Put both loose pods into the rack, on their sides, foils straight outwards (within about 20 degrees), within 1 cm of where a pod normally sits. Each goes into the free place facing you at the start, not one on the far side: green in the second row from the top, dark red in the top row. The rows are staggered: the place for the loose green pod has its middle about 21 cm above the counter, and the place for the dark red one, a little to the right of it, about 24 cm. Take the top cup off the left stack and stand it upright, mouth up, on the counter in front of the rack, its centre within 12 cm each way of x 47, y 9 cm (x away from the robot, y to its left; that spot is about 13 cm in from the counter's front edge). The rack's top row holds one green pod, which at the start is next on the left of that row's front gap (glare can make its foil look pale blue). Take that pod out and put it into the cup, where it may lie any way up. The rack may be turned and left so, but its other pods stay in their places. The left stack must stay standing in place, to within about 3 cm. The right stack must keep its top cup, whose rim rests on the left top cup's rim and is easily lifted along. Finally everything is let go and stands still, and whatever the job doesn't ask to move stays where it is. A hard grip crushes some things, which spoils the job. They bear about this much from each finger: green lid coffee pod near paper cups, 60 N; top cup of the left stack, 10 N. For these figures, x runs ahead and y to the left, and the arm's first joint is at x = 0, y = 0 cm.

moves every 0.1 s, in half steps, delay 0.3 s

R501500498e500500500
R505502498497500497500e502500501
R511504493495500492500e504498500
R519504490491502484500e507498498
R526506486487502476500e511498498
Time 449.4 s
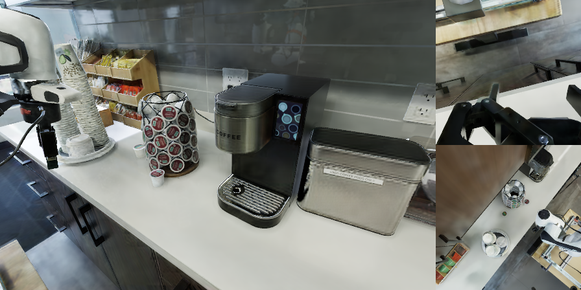C529 R386578369485598488435500576088e347480272

R533504485485504471500e513498499
R539504487485504465500e517496500
R547500490486504458500e519496501
R553496494488504453500e523494502
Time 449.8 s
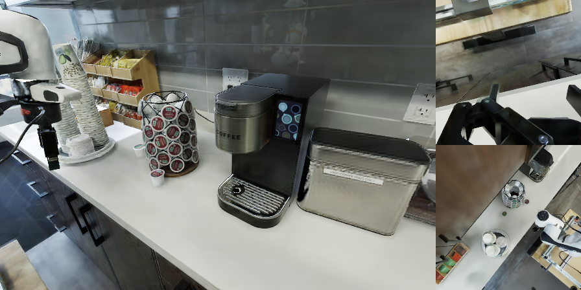C529 R389579367494598483436509576088e348480272

R559490503492504448500e525494503
R562484510496502443500e526494503
R565476520499500440500e528494506
R565470533505498436500e529492509
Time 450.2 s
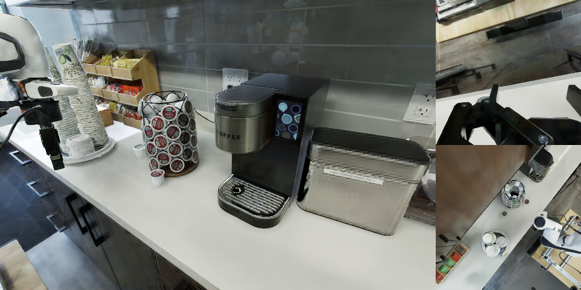C529 R397578364515596475441529575088e350479271

R562462544510496433500e528492510
R558452558517494432500e529492513
R550444572523490432500e529492513
R540434587529486432500e529492515
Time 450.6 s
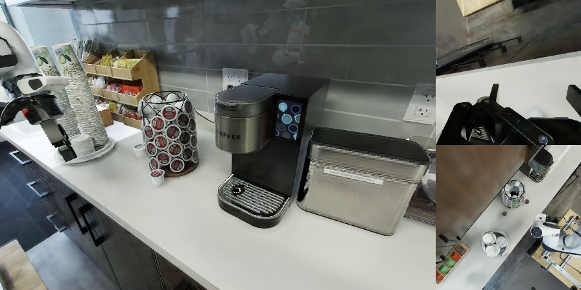C529 R406575367541588475451544575088e353479271

R525428601537482435500e528492517
R510422612542476439500e528492517
R491416622549470443500e527492519
R471412630554466447500e525492520
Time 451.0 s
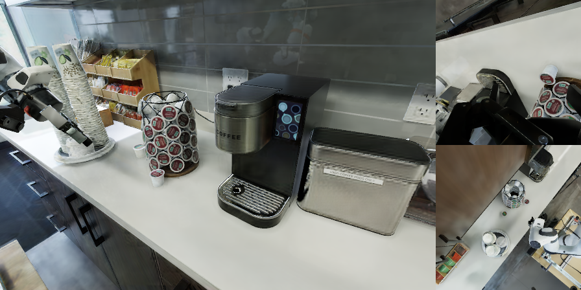C529 R414564378574566489465551578088e357478273

R453410634556460452500e525492520
R431410634558456458500e522492521
R412412634558450464500e521494523
R393416629558446470500e519494524
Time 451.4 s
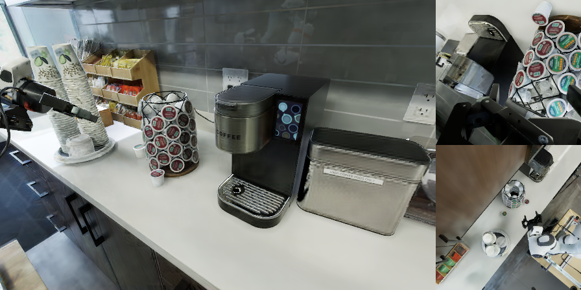C529 R413553394589544513466543584088e361477274

R376420621557444478500e517494523
R363424609555442484500e517494523
R352430599551440489500e515494523
R344436587546438491500e513494524
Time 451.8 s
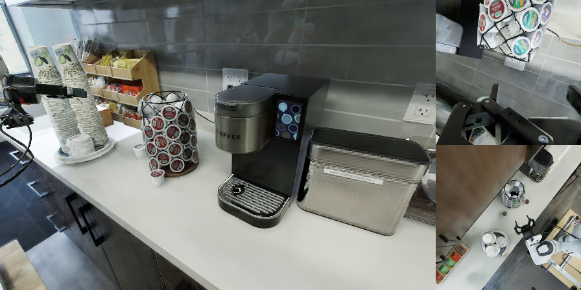C529 R397538415586514550449523583088e364476277

R342444576542438496500e511496523
R342452563537440499500e509496522
R347460550532442501500e507496522
R353466539527444502500e506496519
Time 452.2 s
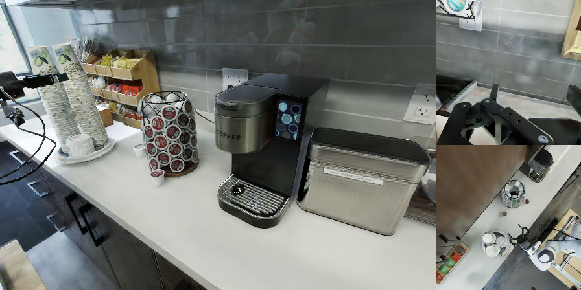C529 R375527428566492575426508567088e366476279

R363472530524448505500e506496519
R376476522519454505500e505498517
R394482516515460506500e503498514
R412486512511466504500e502498511
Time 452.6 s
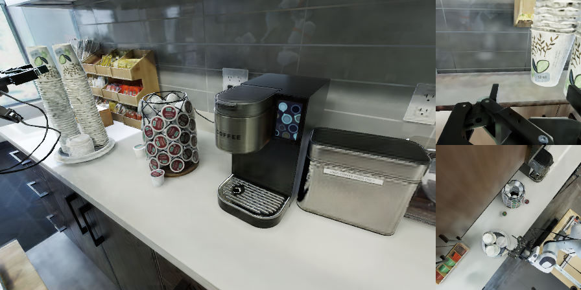C529 R355522433545480587411500546088e367475281

R430488510508472503500e502498511
R452492510504480501500e501498509
R471494509502488501500e502498507
R484496509499492502500
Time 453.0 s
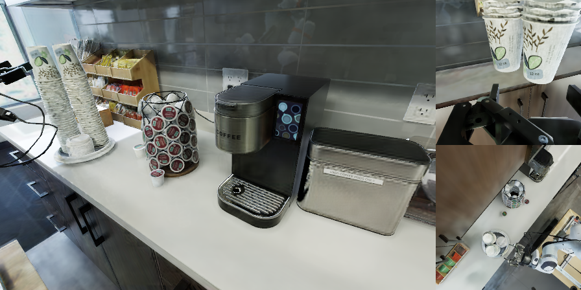C529 R340519434528473592404496528088e367475282

R490498509
R492498510
R492496510
R494496511
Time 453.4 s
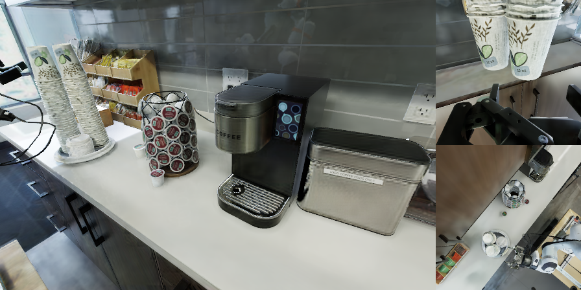C529 R336519434523472593403495523088e368475283

R495496509
R498498506
R499500504
hold
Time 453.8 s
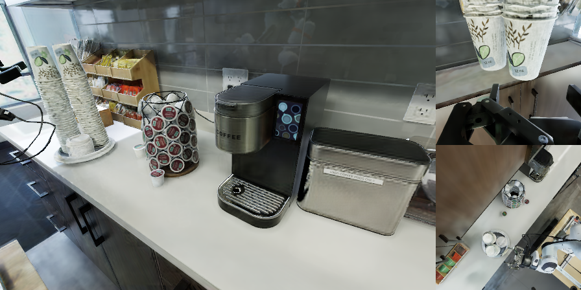C529 R335518435522472594402495521088e368475283

hold
hold
hold
hold
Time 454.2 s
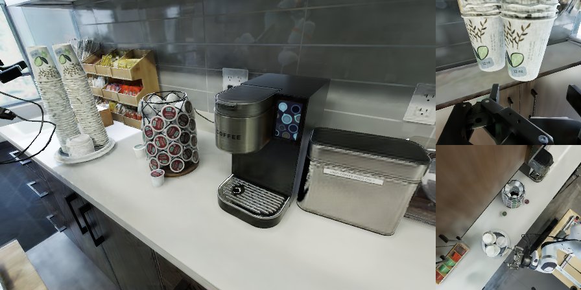C529 R335518435522473594402494521088e368475284

hold
R505490527502510501500
R510478555502520501500
R515470580500530500500
R515480569499528497500
R518488577499526497500
R525490582499524497500
R530490573499522497500
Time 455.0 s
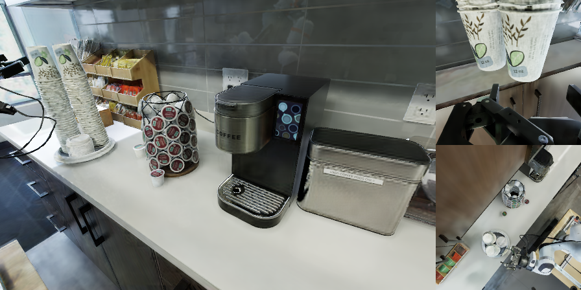C529 R335515441527472592404493526088e366474289

R531492571497518497500
R532494563497514497500
R524498545498510495500
R515506529498508495500
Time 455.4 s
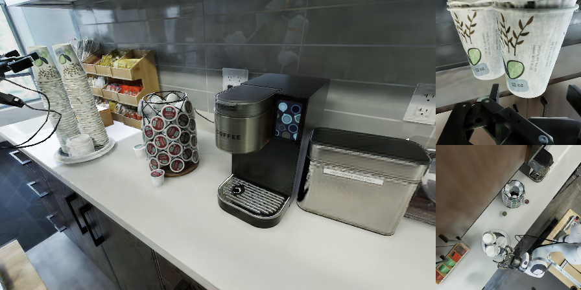C529 R337513452534472590406492533088e363474299

R505516515498506495500
R500522504498504495482
R500524500500504496482
R501522498501504496484
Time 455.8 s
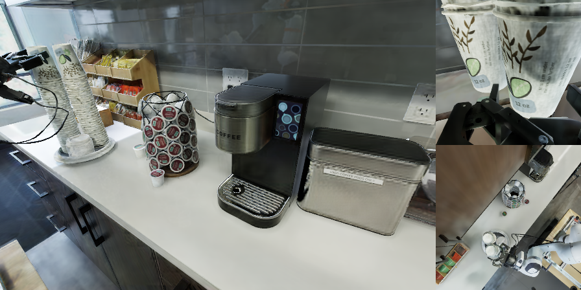C529 R341513459537473589407492536088e362475305

R501520496501504496494
R501516496
R500516494
R500520494
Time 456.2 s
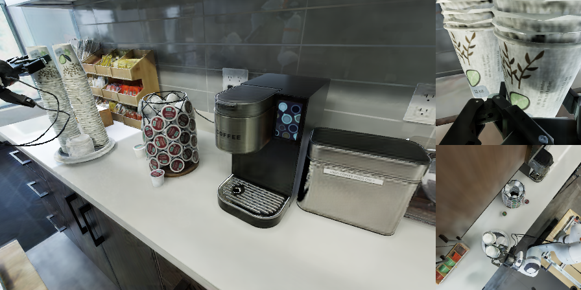C529 R341517460537474589407493537070e361475307

R500526494
R500524494
R500522494
R499522491
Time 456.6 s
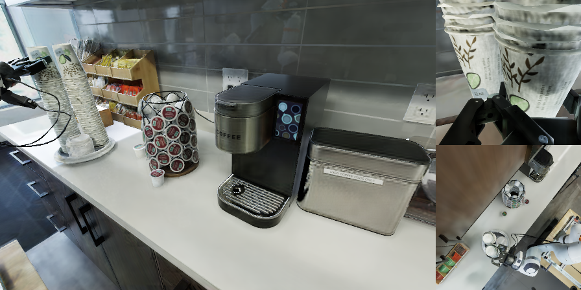C529 R341518460537474589407494537070e361475309

R499522491
R501520492
R501520492
R500520494
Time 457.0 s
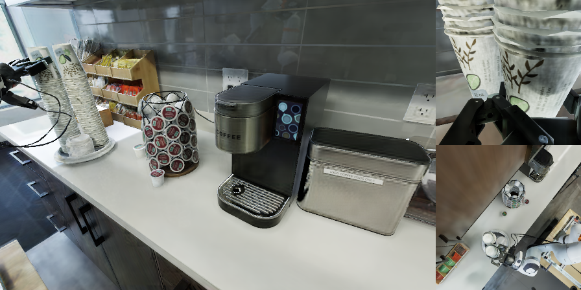C529 R341518460537472589407494537070e361475309

R502518494
R502516494
R504516495
R504516495
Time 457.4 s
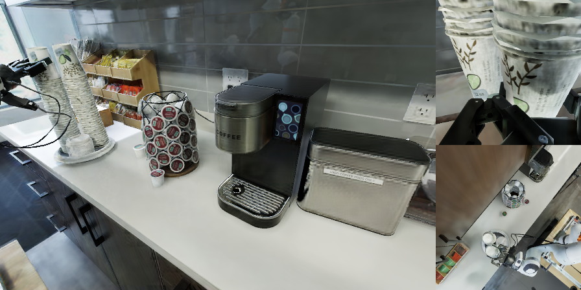C529 R340519460538471588408494538071e360475310

R504516495
R504516495
R504516495
R504516495
R504516495
R504516495
R504516495
R502502494
R502490494
R500478494
R499464491
R498440489500500500500
R495414483505500498500
R495372475515502493500
R493336467523504489500
R495356473521504489500
R495344468525504486500
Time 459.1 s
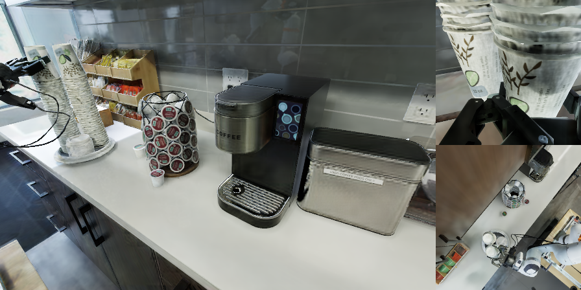C529 R340516459537471588407493537071e361475308

R494336466530504481500
R496364471525504484500
R498398478518504487500
R502430484510504491500
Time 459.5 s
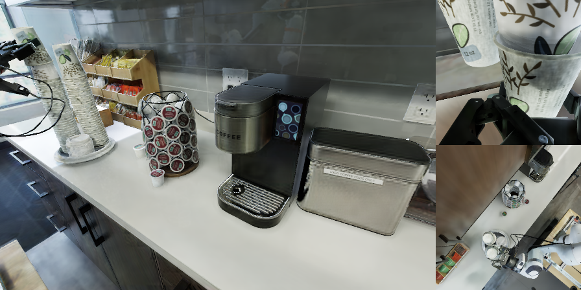C529 R338501456537461585407492537071e362474304

R503444486507504492500
R504448489505504491500
R504448489505504491500
R503454491505504493500
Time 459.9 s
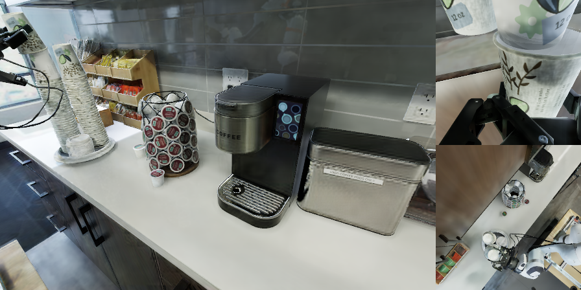C529 R337493454536455582407492536071e362474301

R503466492
R501484496
hold
R499506504
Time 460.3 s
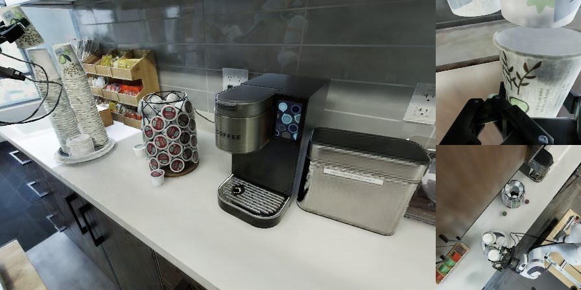C529 R338487453535452580407494537071e362474300

R499508504
R499508504
R499508504
R499508504
R499508504
R499506504
R499504502
hold
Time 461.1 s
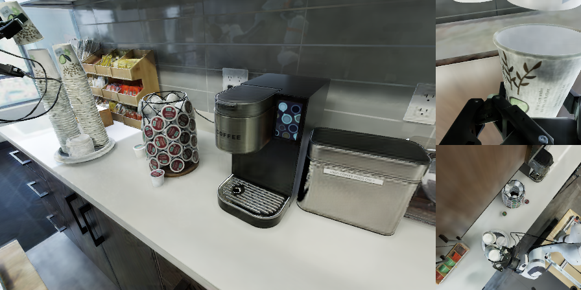C529 R338485453536451579408494538071e363474299

hold
hold
hold
R510500478486502491500
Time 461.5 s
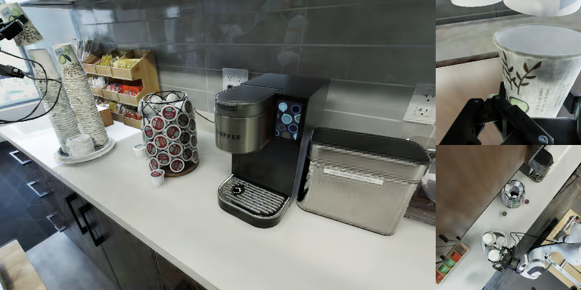C529 R338486453535451580408495538071e363474299

R520502458475504480500
R533500433466506470500
R543494412461508466500
R549494401459508466500
R553496396457510465500
R553504398457510465500
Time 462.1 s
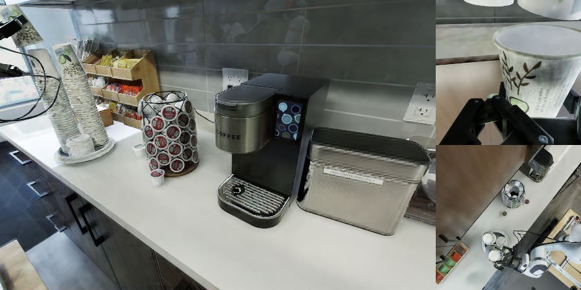C529 R339487450530459586408512538071e365474291

R551508402459510466500
R551516408459510466500
R549522414459510468500
R550530423459510468500
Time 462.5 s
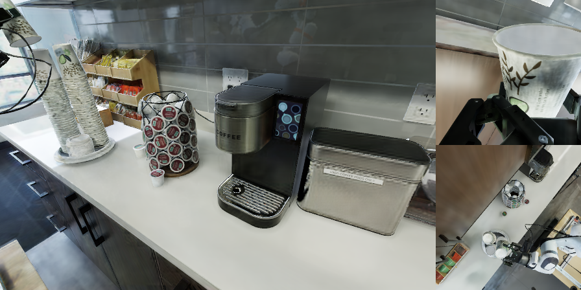C529 R344487440527471592413534536071e369477275

R548536428459510468500
R548542435459508466500
R548548439457508465500
R548554445457508467500
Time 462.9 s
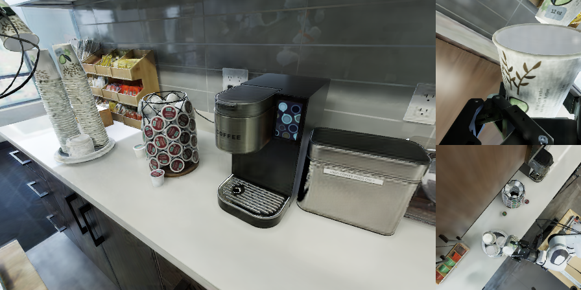C529 R349490430526486595423557529071e371482261

R548560450459510468500
R547566453459510468500
R548572458459508466500
R546578464459508466500
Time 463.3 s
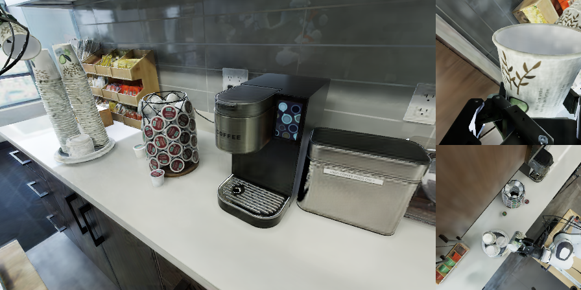C529 R355497423529502596437576517071e368486253

R545582465457508467500
R546586468457508467500
R548588469457510467500
R552588470457510465500
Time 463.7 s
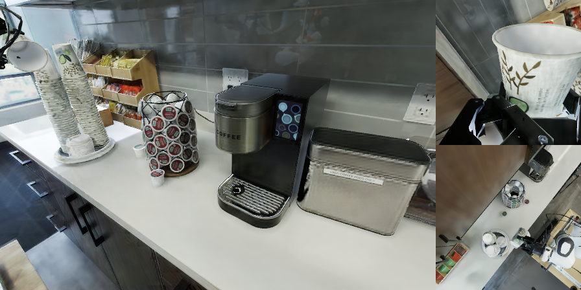C529 R360508418534516593453588502071e366489249

R552590470457512467500
R547590471457510467500
R544592474457510467500
R541594475455510466500
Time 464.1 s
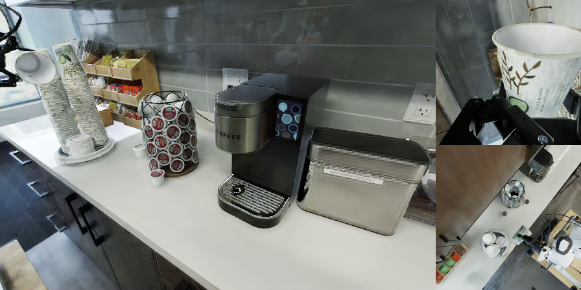C529 R367522415542529586473594481071e366489249

R541596477454512468500
R538596478452512467500
R535596479453512466500
R535596479453510466500
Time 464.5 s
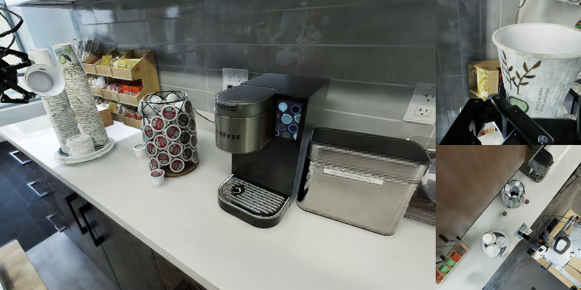C529 R373533412550536579487593466071e367488250

R536596477453510466500
R538594478453512466500
R538592478453512466500
R538592478453512466500
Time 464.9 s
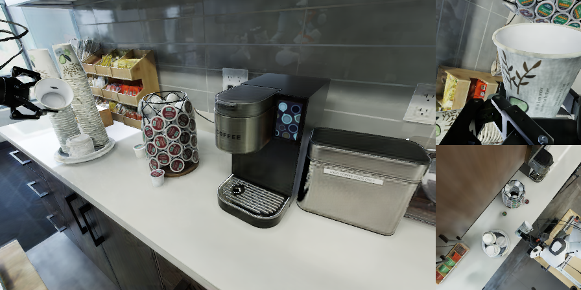C529 R379548409561542567505583444071e366484257

R538592478453514466500
R540590479453514466500
R540588483454514464500
R542586486456512464500
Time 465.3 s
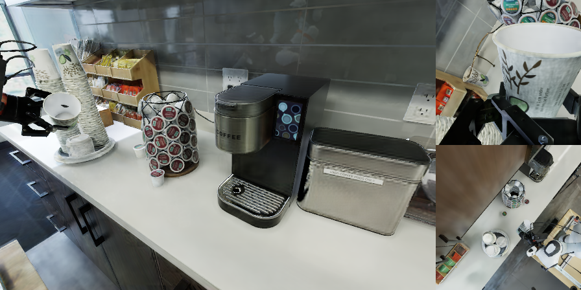C529 R383560407570543557515569429071e365480266

R540584489456512462500
R541584494456512462500
R540582496455512460500
R539584498455510460500
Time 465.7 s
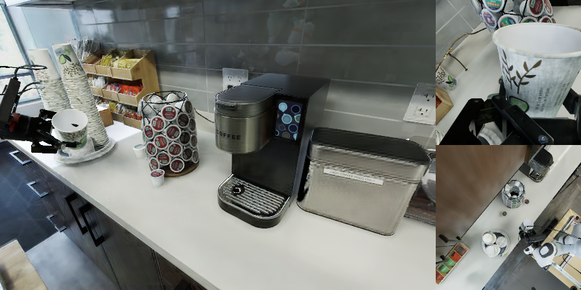C529 R390575402580541543523546414071e363475283

R537586497455510460500
R532586499461510466500
R525580503470508472500
R519570507478508479500
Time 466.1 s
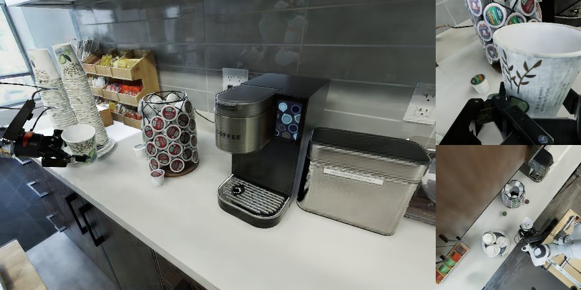C529 R395586399588534534526525407071e361474300

R514556507485506482500
R511536506492506486500
R509526505498506489500
R507518505503506492500
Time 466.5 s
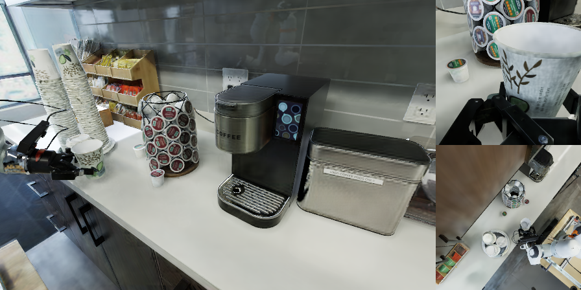C529 R398600398592528527527504404071e361478321

R508514503505504493500
R508512503505504493500
R508512501507504494500
R508510501507504494500
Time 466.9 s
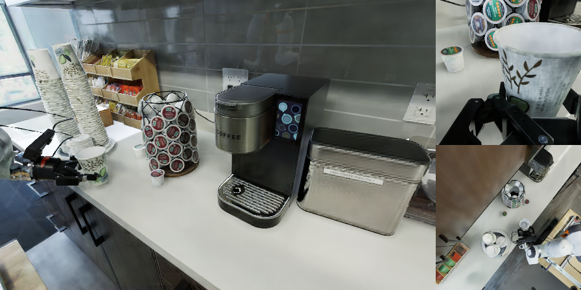C529 R398604399593527525526501403071e361481329

R508508501507504494500
R508508501506506496500
R508506501504504495500
R508504501504504495500
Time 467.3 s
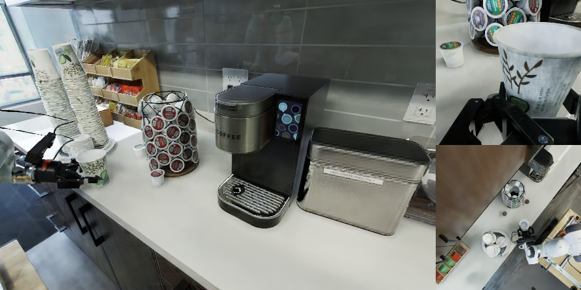C529 R398607399593526526526501404071e361483332

R506504500506504496500
R508500501506504496500
R508496501506504496500
R508492501506504496500
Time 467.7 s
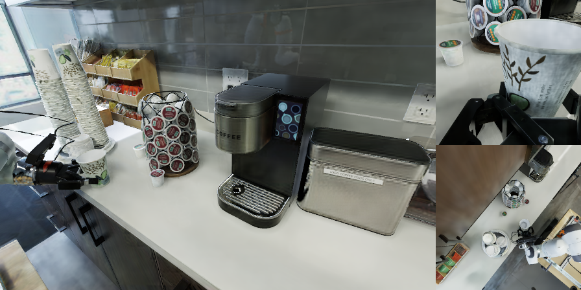C529 R398608399593526526526500404070e361483334

R508492501504504495500
R504494500
hold
hold
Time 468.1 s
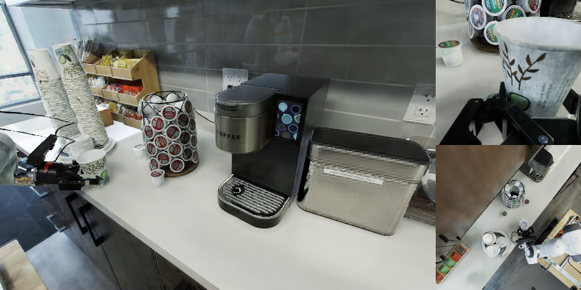C529 R399608399593525525525501403070e361484335

hold
hold
hold
hold
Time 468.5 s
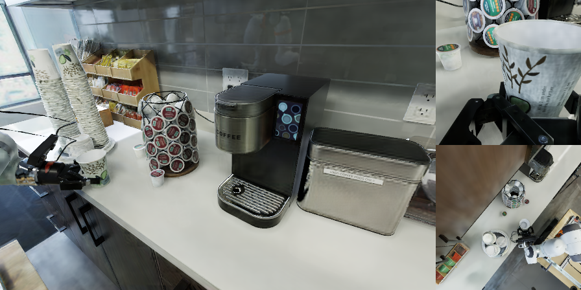C529 R399608399594524524525502403070e361484336

hold
hold
R501500498499502502518
R501500498499502502518
R501500498499502502516
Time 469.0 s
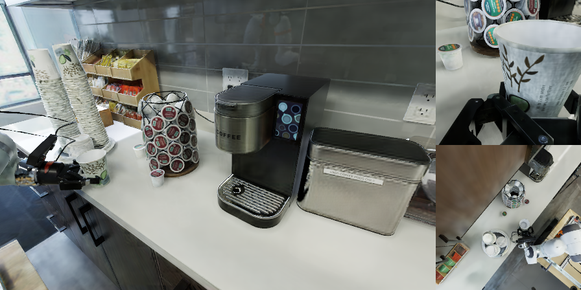C529 R399608399594523525525502403070e360484336

R499500497499502502507
hold
hold
hold
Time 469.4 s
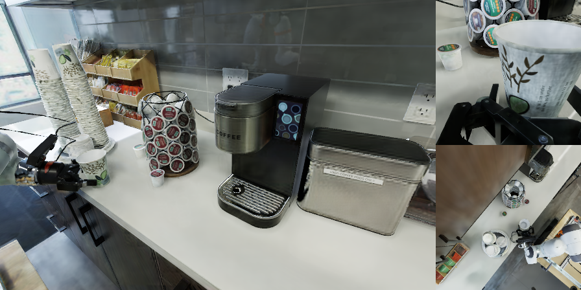C529 R399608399594524524524502403088e360484336

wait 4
R465472491
R430444482
R406408482
R400378487500498500500
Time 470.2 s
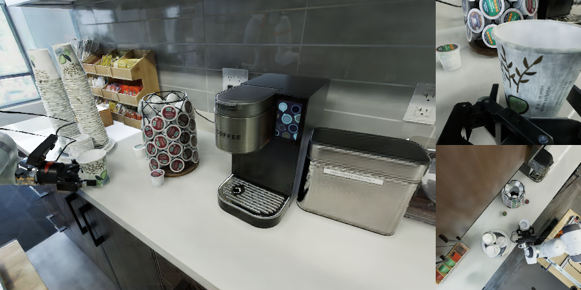C529 R399608399594524523523502403088e360484335

R431352502499502502500
R464340517499508504500
R503336531496512505500
R528340540496514505500
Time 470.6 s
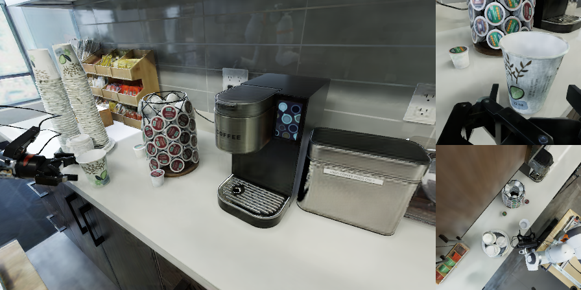C529 R386599397594527522523503403088e357480326

R557358547495514507472
R582374550495516507472
R593404547493514506474
R592430545493512506484
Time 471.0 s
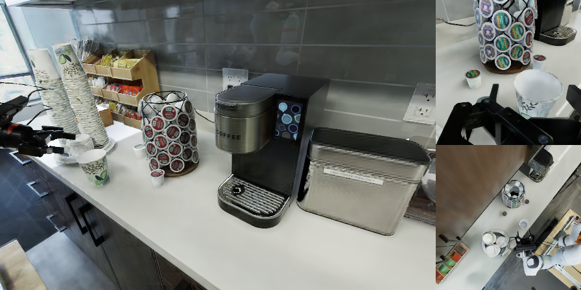C529 R383576402593530518518503402087e358476310

R586450545493508506493
R560470535495504502500
R561470537497502501500
R568468542497500501500
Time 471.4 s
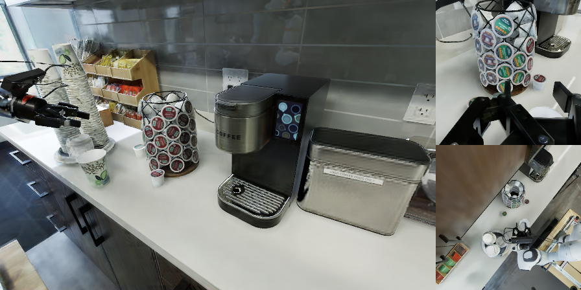C529 R395561409593534510510503401060e361474304

R574466547496500500500
R568472540
R561474537496500499500
R553480537
